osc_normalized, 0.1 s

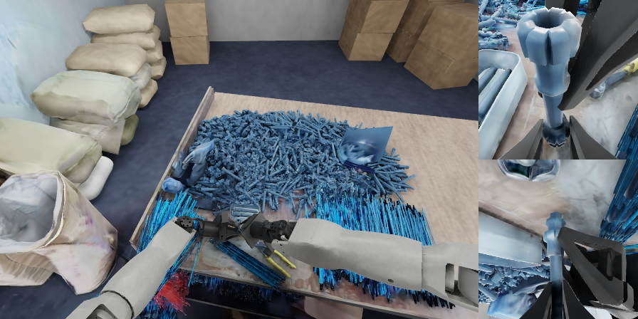R 539 56 77, 45 55 -70, -77 64 1, 9. L 544 65 28, 9 -92 -38, -99 -10 0, 22. Base. Camera 156 63 873, 66 0 -75, 0 -100 0

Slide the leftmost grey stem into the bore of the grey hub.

[0.002, -0.004, -0.016, 0.000, 0.000, 0.000, 1.00, 0.000, 0.000, 0.000, 0.000, 0.000, 0.000, 1.00, 0.000, 0.000, 0.000]
